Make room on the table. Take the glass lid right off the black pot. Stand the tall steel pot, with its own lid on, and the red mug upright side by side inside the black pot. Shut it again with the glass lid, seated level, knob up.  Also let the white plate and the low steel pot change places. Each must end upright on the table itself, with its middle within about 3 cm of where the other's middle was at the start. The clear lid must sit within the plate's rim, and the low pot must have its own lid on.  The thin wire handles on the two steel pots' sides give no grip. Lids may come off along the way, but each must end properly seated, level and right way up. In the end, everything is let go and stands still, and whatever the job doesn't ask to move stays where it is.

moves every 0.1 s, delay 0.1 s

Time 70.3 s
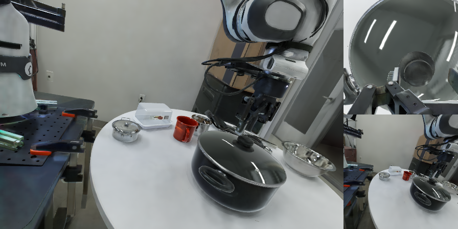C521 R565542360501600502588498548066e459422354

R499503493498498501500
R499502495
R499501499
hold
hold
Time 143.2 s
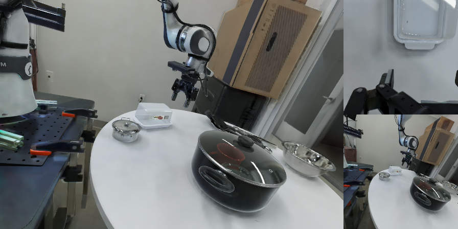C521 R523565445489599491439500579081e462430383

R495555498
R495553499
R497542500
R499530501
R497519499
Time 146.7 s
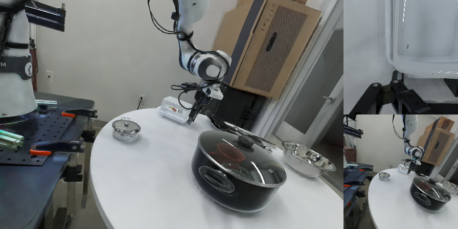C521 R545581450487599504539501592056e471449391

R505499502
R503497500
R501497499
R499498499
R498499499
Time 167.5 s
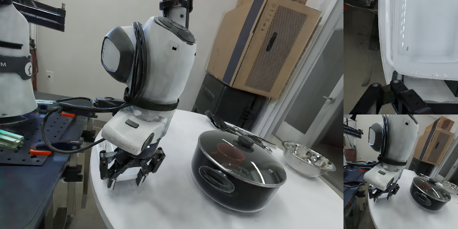C521 R493581331493599512589501546056e452417351

R500498501
R500498501
R500498501
R500498501
R500498501
R500501501
R500504501
R500505500
R499507500
R499507499
R499507499
R500506499499501499526
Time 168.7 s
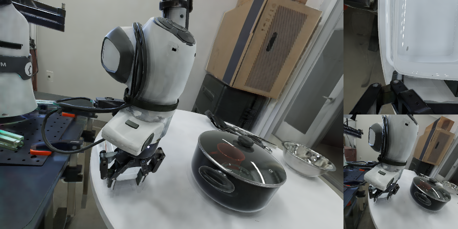C521 R492581332493599513589501546056e452417351

R500505499499501499526
R500504499500501500526
R500503499500500500519
R505499491500500500510
R509495484
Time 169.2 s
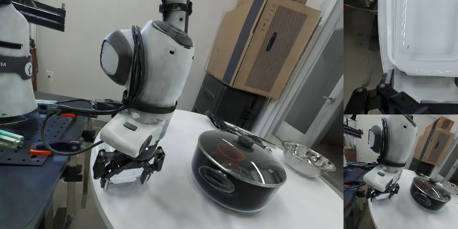C521 R493582331493599512589500546082e452416351

R509474483
R505455487
R502433495
R500416504
R496423511
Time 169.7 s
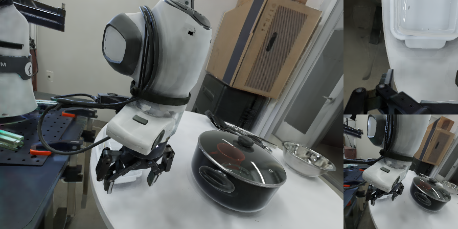C521 R497570324493599510588501547082e446413351

R489436514
R484460514
R483478511
R484490509
R486495508500502503500
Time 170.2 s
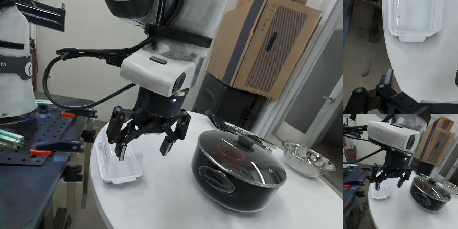C521 R498555325496599512588498547082e430404352

R488496507
R489496506
R492495506
R495495504
R497496502
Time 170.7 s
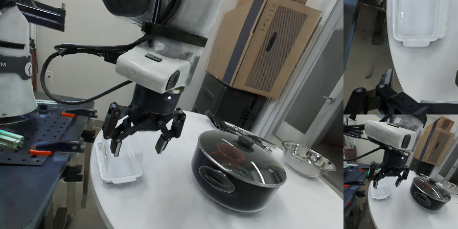C521 R495555327493599512589501546082e428404352

R499498501
R500499500
R500501499
hold
hold
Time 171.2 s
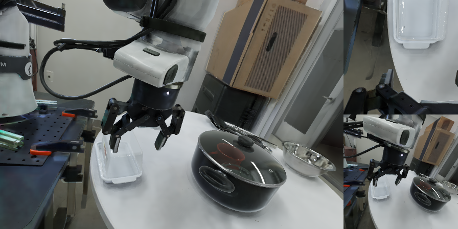C521 R494554327493599512589501545082e427403352

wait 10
R502500499
R502500499
R502500499
R502500499
R502500499
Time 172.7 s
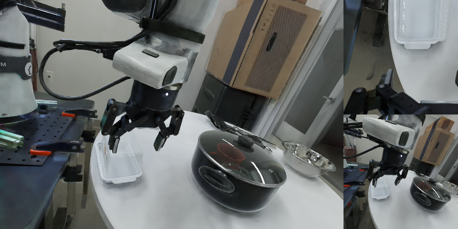C521 R494554327493599512589501545082e427403352

done
